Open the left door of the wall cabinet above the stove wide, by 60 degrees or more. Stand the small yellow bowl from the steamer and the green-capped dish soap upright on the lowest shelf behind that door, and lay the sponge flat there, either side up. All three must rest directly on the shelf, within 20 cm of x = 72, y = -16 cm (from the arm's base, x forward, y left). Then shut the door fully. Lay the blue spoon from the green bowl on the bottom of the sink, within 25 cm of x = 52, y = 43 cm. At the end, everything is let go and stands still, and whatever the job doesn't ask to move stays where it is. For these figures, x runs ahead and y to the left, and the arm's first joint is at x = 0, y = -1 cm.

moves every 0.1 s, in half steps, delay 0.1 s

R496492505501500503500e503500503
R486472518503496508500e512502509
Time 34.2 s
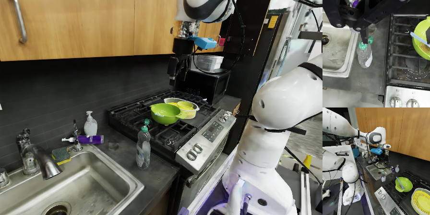C525 R517543405498600504449502414088e610458328

R471438540508494518500e524504522
R459396566512488530500e537506536
R455356592516484541500e553510551
R460328618520484549500e562514565
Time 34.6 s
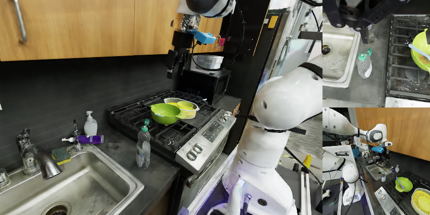C525 R512535411489599507451501413088e613459330

R475310641523484552500e568520578
R493304660523486552500e569522592
R515310680523490552500e565526603
R536328697524494548500e559530611
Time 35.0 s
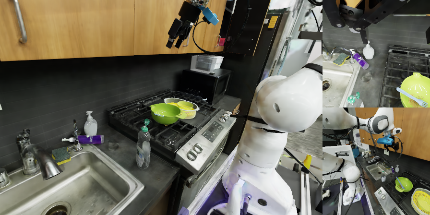C525 R509508432462591517455498411088e622461340

R555354709524498544500e551532615
R570384715521500539500e544536618
R578416711519502533500e534536616
R581446704518504526500e525536611
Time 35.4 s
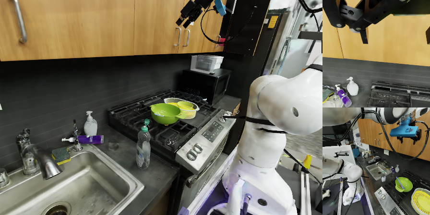C525 R519487463443577527454497411088e630466355

R577470685516506519500e518536602
R566486659515506512500e510532588
R552494626512504509500e506526573
R532496588511502504500e503520553
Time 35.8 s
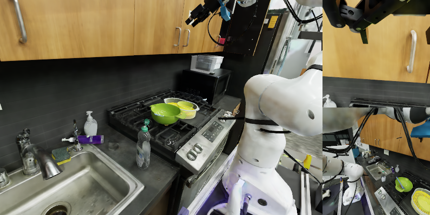C525 R532484490436569534450497414088e633470368

R514492553507500503500e499512534
R502488529506498500500
R497488518506496500500
R497490514507496498500
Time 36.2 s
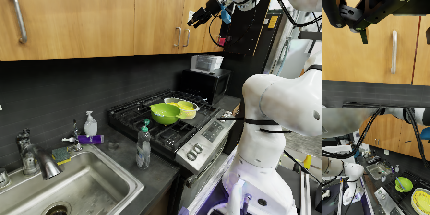C525 R535484497436567536448497414088e633472372

R497492514507496498500
R499492514507496498500
R497494512
R498496510
